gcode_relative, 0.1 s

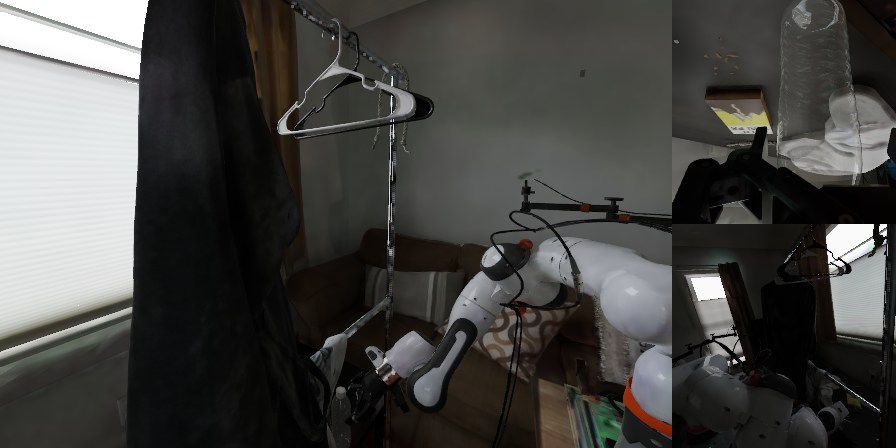R 634 -5 132, 56 44 -70, -63 77 -2, 89. Camera 216 601 854, 58 -79 -17, -81 -59 -1

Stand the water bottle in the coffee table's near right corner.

G91 G1 X2.0 Y1.4 Z-0.8 A0.0 B0.0 C0.0 S88.8
